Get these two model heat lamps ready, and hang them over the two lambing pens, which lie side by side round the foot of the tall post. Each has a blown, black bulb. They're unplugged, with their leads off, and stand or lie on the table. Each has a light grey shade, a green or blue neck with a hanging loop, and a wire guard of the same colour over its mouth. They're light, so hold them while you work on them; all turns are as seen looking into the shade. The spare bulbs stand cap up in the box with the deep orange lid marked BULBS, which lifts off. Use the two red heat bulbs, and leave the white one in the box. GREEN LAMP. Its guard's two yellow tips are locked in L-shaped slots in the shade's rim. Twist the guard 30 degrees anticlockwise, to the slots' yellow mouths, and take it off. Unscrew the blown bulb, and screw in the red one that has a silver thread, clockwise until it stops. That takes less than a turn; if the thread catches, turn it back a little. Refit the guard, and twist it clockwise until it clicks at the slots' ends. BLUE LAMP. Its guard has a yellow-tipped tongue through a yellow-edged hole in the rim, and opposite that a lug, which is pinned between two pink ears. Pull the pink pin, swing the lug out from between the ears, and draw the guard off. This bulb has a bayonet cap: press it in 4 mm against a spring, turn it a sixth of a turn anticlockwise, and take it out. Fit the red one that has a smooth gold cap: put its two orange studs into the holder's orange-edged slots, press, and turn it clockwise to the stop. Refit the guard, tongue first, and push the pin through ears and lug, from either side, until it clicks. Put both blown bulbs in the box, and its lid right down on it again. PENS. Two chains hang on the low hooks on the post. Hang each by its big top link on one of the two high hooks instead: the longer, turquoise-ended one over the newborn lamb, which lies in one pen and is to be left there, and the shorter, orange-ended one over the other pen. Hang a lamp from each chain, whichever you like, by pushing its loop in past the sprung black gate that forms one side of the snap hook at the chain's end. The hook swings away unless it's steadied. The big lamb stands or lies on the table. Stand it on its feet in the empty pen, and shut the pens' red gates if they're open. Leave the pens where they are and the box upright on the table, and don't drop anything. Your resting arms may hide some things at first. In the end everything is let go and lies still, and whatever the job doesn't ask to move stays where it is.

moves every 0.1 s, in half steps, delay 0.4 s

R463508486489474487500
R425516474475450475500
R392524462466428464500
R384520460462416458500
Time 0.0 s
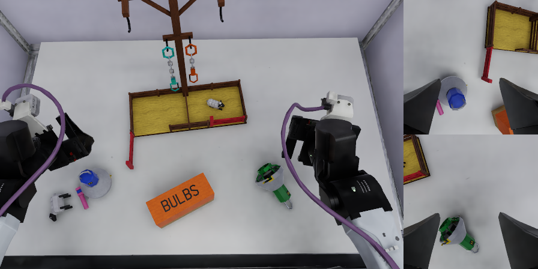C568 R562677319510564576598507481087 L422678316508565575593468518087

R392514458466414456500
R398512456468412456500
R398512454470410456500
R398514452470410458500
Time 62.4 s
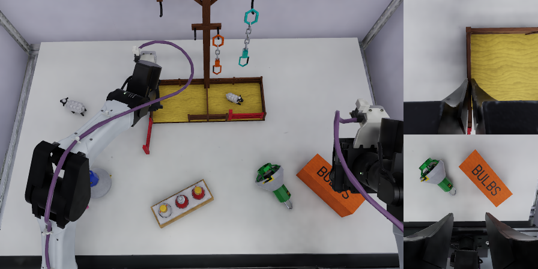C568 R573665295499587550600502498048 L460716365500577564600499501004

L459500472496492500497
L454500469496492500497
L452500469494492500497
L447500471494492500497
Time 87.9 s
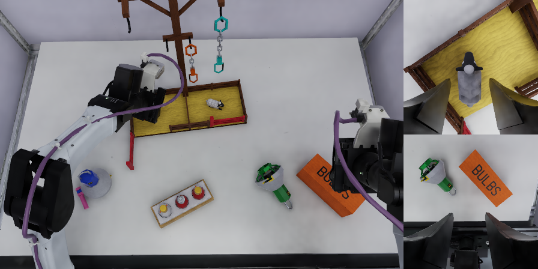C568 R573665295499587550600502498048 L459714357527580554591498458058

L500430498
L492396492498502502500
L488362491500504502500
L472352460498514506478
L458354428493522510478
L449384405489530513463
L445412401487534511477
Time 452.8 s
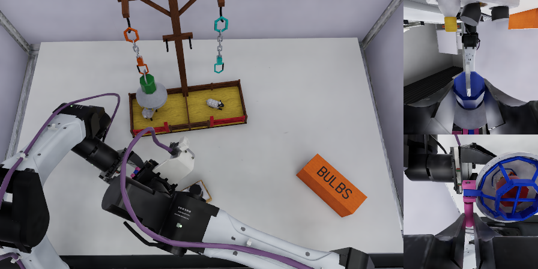C568 R460666290461571558562567459012 L466687293574554459549500587036

R509502513502504498490
R509502513504510496490
R507502510506514494490
R507504510506516494490
R507504510508516494490
R509504515504512494490
R513504519502508494490
R513504519502506494490
R511504517502506494490
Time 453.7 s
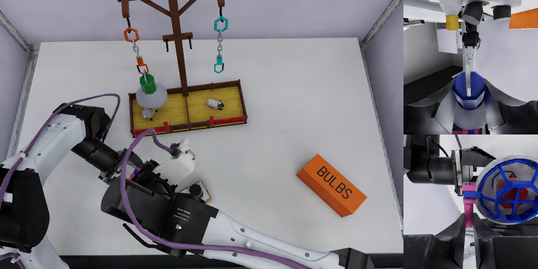C568 R460666291462570560561568459012 L466687293573553458549501587036

R511504517502506496490
R511504517502508496490
R511504517502506496490
R511504517502506496490
R511504517502506496490
R511504517502506496490
R511504515502506496490
R509504515502506496490
R509502515502506496490
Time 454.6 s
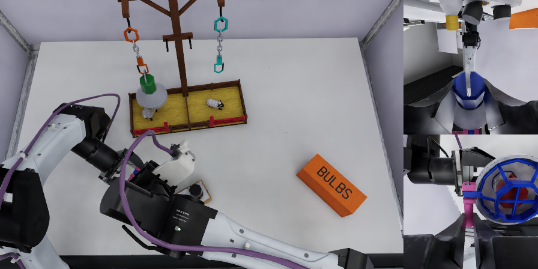C568 R460666291463570561560568459012 L466687293573553458549500587036

R506502504502506496490
R500502496502504496490
R502502498502504496520
R502504498502504496520
R502502498502504496517
R503508484498500494500
R501512480494496492500
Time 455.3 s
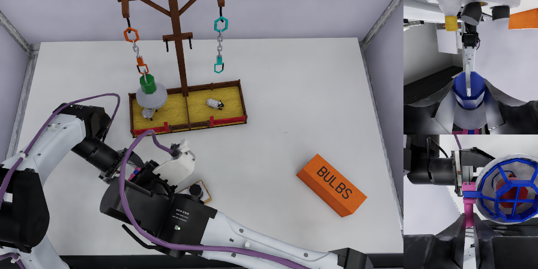C568 R460666291463570561560568458012 L466687293574554459549500587036

R501514478494496492500
R501514478494494492500
R514486455496494494500
R526458431496494496500
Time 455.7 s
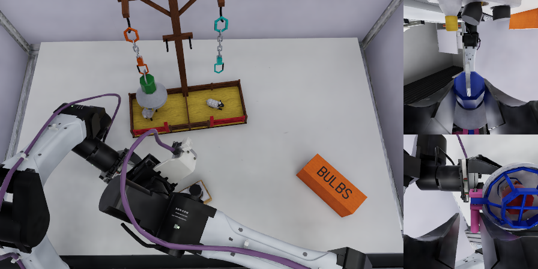C568 R460665293465567565557570458029 L467687293573554458549500587036

R561434445493480490500
R592412459487462487500
R614398496486440491500
R619388520488422497500
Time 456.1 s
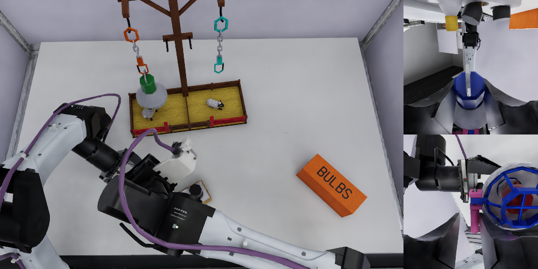C568 R460665293467568565558569457029 L467687293573554458550500587036

R609402526496402502505 L509486513528516508490
R591418519502386506505 L517472519553530517490
R573434522515376515505 L524460531579542526490
R565436528527370523500 L526460529590548533490
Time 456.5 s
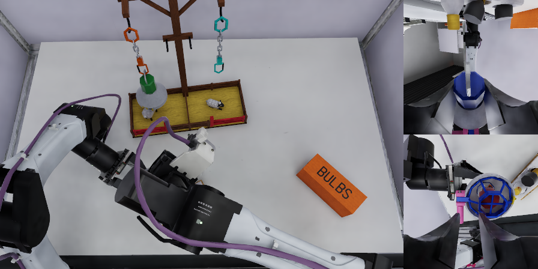C568 R475658293470575559570559460029 L466686292573553457550501587036

R552440541544370532500 L526472539594544537490
R539446552558370539500 L523486551596538539490
R529458562572376544500 L528498570600532537490
R520462571583382549500 L534500584608528536490
